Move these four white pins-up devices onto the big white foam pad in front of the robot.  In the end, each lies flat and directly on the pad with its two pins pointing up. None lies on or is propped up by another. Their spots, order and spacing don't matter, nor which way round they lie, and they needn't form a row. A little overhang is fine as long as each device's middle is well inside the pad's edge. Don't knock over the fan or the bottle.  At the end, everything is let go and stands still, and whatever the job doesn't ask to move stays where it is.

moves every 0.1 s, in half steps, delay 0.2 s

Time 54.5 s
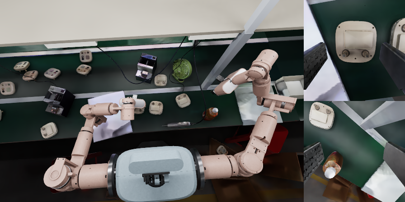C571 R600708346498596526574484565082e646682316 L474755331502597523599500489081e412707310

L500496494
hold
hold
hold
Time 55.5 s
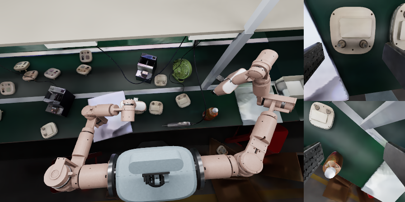C571 R600708346498596526574484565082e646682316 L476763330502598520599500489082e412711309

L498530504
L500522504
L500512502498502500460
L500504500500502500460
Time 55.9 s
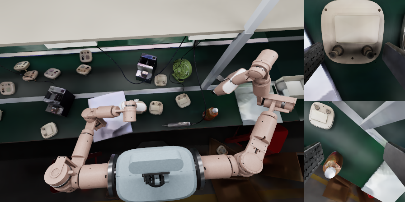C571 R600708346498596526574484565082e646682316 L476770331502598520599500489082e411715307

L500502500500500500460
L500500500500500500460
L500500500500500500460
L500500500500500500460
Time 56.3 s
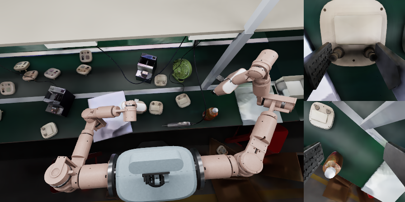C571 R600708346498596526574484565082e646682316 L475770331502598520599501488057e410716307

L500490500
L500480500
L500466500
L500456500
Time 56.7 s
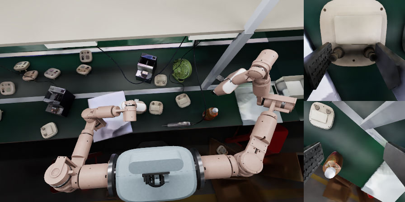C571 R600708346498596526574484565082e646682316 L475769331501598519599501488057e411715307

L500460500
L500470502
L502484502
L502496500
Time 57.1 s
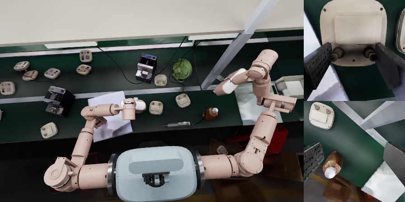C571 R600708346498596526574484565082e646682316 L475761331501598520599501488057e411711309

hold
Le494492504
Le494492504
hold
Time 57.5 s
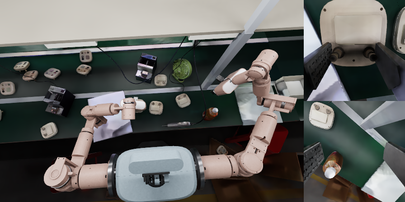C571 R600708346498596526574484565082e646682316 L475761331502598519599501488057e412710309

hold
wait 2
L482496507500498500490
L463494514
L430490526500492500490
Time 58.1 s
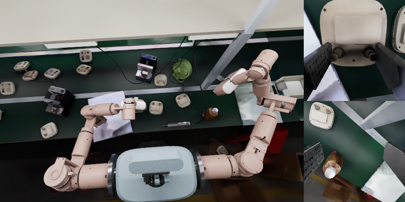C571 R600708346498596526574484565082e646682316 L474761331502598519599501488057e409709309

L402486536500488500490
L389488539500488500490
L385490541500488500490
L381504541500488500490
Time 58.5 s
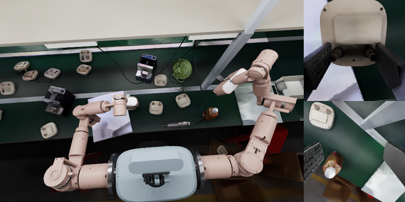C571 R600708346498596526574484565082e646682316 L454758339500598520600501495057e394710307

L381518539500488500490e416524467
L422538523500490500490e448536467
L463552508500494500490
L488544501
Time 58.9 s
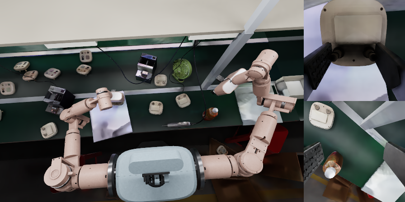C571 R600708346498596526574484565082e646682316 L435761346499598520600501503057e382712304

L494530500
L500514500498500500526
L500502500500500500526
L500500500500500500516
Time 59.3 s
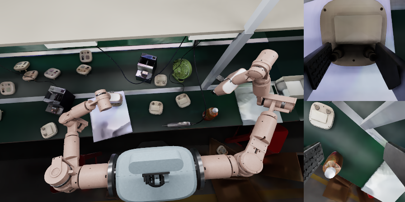C571 R600708346498596526574484565082e646682316 L434768346499598520600501502066e379716301

hold
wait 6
L500486496
L500470494
L509450491
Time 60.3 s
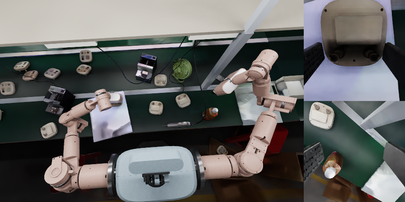C571 R600708346498596526574484565082e646682316 L434767345499598519600501502082e379715301

L515438487502502500500
L555440487508512499500
L591448488512518499500
L615468487514522499500e589498524
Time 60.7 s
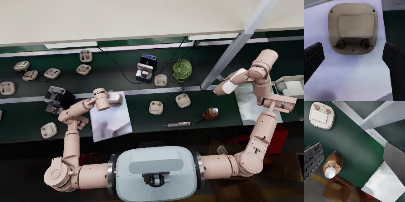C571 R600708346498596526574484565082e646682316 L438756343500598522600501500082e384711304

L629480488516524499500e599506518
L633496486516526497500
L635504487518526497500
L631506486516524497500
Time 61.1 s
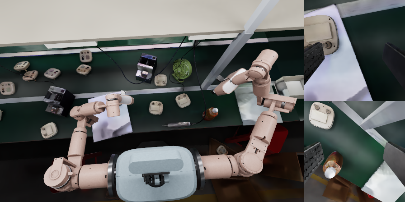C571 R600708346498596526574484565082e646682316 L463751341505595532599500483082e400710308

L635506485516526495500
L623506486516524495500
L609506487514520495500
L577504491510514497500
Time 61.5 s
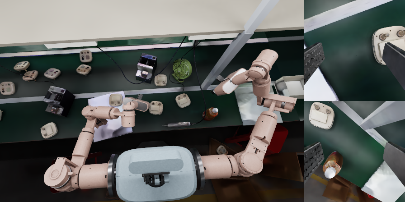C571 R600708346498596526574484565082e646682316 L490752338515590542594500466082e415710309

L547504493506510498500
L520502497
L506500498
hold
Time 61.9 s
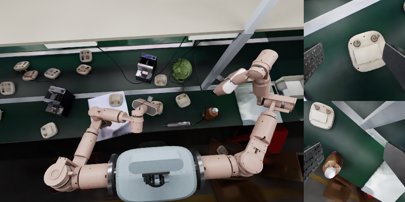C571 R600708346498596526574484565082e646682316 L501753337519587545591501460082e422710308

hold
L504512504500504500460
L507524508502506498460
L513548519502506498475
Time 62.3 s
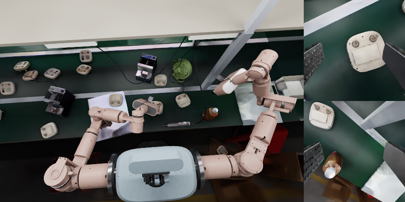C571 R600708346498596526574484565082e646682316 L502754337520587545591501458059e422711308

L514570531500504500488
L510562527500500500494
L509542519
L505528512e498496502
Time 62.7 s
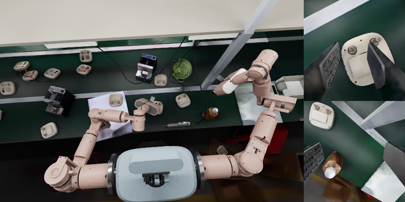C571 R600708346498596526574484565082e646682316 L505765342522586545590500456036e420715306

L503520510e498490506
L499510508500500502465
L500502502500500502465
L500500500500500500490
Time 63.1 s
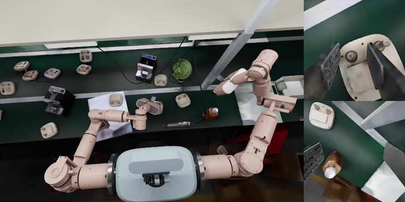C571 R600708346498596526574484565082e646682316 L506770344522587545589501455010e420716306

L500500500500500500492
L500500500500500500492
L500500500500500500492
L500490500
L500480500
L500466502
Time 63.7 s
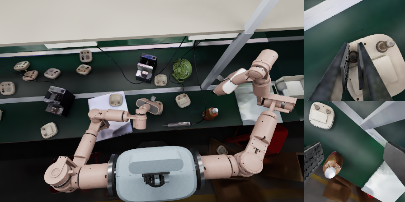C571 R600708346498596526574484565082e646682316 L505770344521587545590501455009e420715306

L500454500
L502460500
L502470500
L502486500e497478508
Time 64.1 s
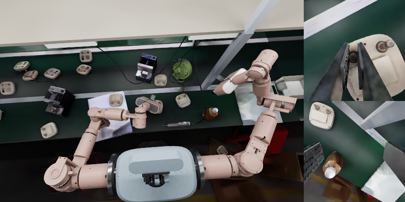C571 R600708346498596526574484565082e646682316 L505762344521587545590501456009e421711308

L500496500e496484506
hold
hold
hold
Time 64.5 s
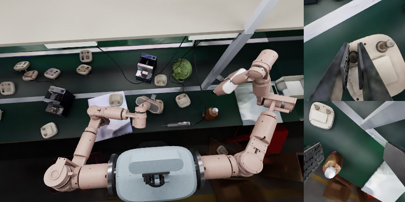C571 R600708346498596526574484565082e646682316 L506760344522587545589501455009e420708309

hold
L486494503500502500492
L470490506
L433480516500506500492
L404470522500510500492
L382464527500510500492
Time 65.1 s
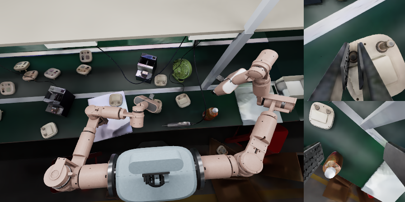C571 R600708346498596526574484565082e646682316 L500758345523587544588501452009e412707309

L372462528498510500492
L364462527498508500492
L366464526500508498492e380506464
L362466521500508498492e385512455
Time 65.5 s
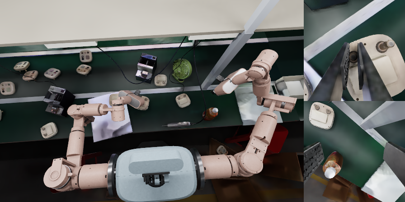C571 R600708346498596526574484565082e646682316 L474750350527587541583501444009e389706307

L361470517500506498492
L361478513500506500492
L361484509498506500492
L359496505498504498492e411516424
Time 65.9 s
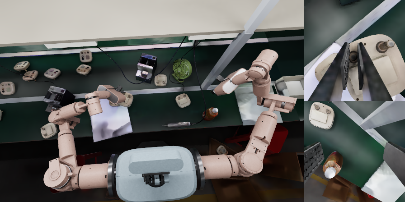C571 R600708346498596526574484565082e646682316 L447744353530587539578501438009e366706297

L360508503500504498492e421526419
L364534499500504498492
L370550498498502498492
L384570495498502500492
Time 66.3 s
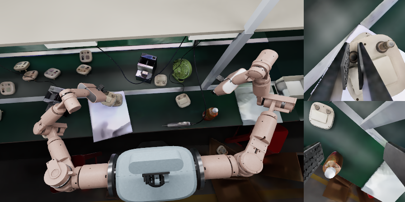C571 R600708346498596526574484565082e646682316 L419745354533586538574501433009e349709282

L398584496
L438578494498500500492
L472570494e500534470
L492546497e507530484
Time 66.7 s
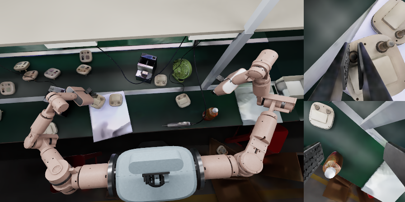C571 R600708346498596526574484565082e646682316 L398761354534587536573500432009e340714268

L498530496
L500512498500500500524
L500502500500500500524
L500500502500500500510
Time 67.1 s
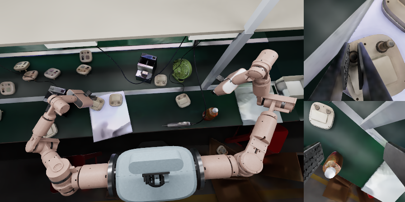C571 R600708346498596526574484565082e646682316 L397767353534587536573500432022e340718264

hold
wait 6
L494486494
L489470485
L495454486
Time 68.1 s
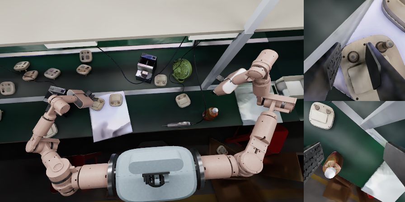C571 R600708346498596526574484565082e646682316 L398766353534587536573500431032e340717264

L501446486
L546448501502496498518
L587452514504494496518
L619464524506496496506
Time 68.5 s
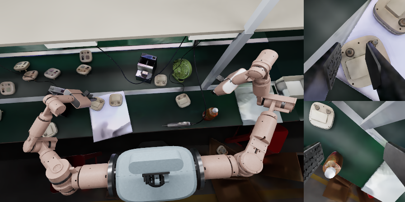C571 R600708346498596526574484565082e646682316 L399756351533587537575500434044e341715267

L630472532506494494500e577526583
L638484537506494494500e591532584
L644496535506494496500
L642504535506494496500
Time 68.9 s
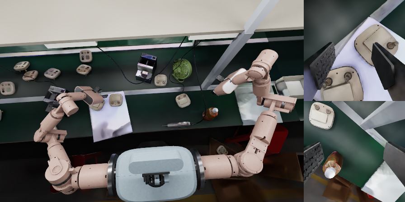C571 R600708346498596526574484565082e646682316 L425751357534584542579499438050e353718281

L642508537508494497500
L640510535508492497500
L642510533510492495500e620528542
L642510531512492495500e622530530
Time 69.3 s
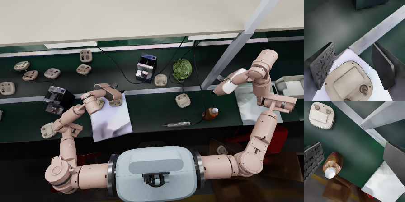C571 R600708346498596526574484565082e646682316 L453752365533581549583500444050e374722294

L644514529510490495500
L644514529512492493500
L640514529514494493500
L631514524512494493500
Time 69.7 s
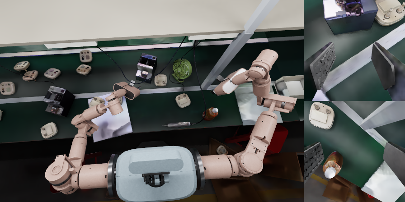C571 R600708346498596526574484565082e646682316 L482754373533574559587501451050e398726300

L623514522512494493500
L587510516510496497500
L558506508506500498500e536488504
L526502504e510488507
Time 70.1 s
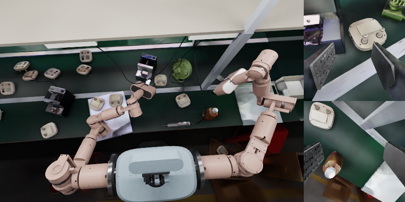C571 R600708346498596526574484565082e646682316 L506757378533567566589501455050e415727300

L506500502
hold
hold
hold
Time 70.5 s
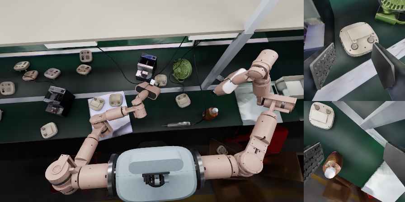C571 R600708346498596526574484565082e646682316 L509758378534566567589501455050e419726300

L506510506500494500484
L511518513498490500484
L522536529498492500493
L525554546e532480506
L519548541e523476510
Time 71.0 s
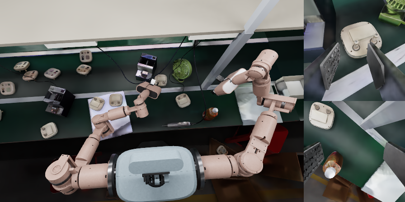C571 R600708346498596526574484565082e646682316 L511762382530567568591500460036e423725300

L514530531
L511520521
L509514515
L504506506500498502465e506484506
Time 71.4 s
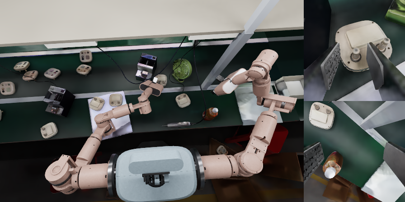C571 R600708346498596526574484565082e646682316 L514770389530567568592500460035e427723301

L502502502500498502465e501486508
L500498502502502500490
L500500500500500500492
L504498498500500500492
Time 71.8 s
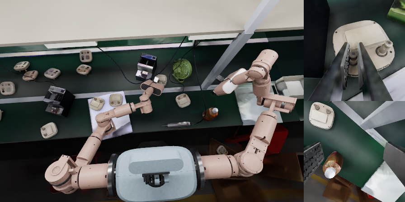C571 R600708346498596526574484565082e646682316 L515771390529567568592501460009e428721302

L502498500500500500492
L500490500
L498482500
L500466500
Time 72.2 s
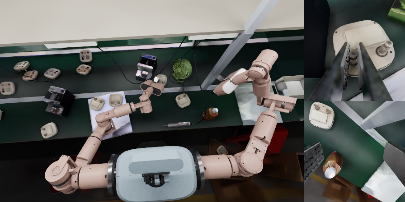C571 R600708346498596526574484565082e646682316 L515771390529567568592501461009e428720302

L502454500e493464522
L502460502e491462521
L500470502
L498484502
